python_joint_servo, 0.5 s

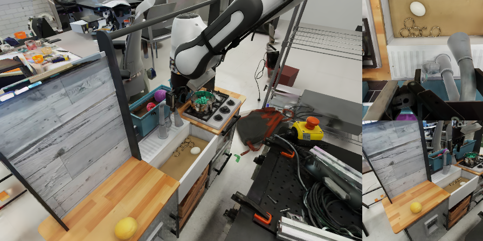R joints -12 46 8 -92 -10 144 -2, 715 -52 194, 10 0 -99, -5 100 0, 72. Camera 299 471 686, 46 -60 -65, -79 -61 0
arm.servo_j([-0.205, 0.801, 0.143, -1.612, -0.167, 2.514, -0.031])
arm.gripper.move(0.072)

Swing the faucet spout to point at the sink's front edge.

arm.servo_j([-0.210, 0.814, 0.146, -1.591, -0.164, 2.506, -0.048])
arm.gripper.move(0.073)
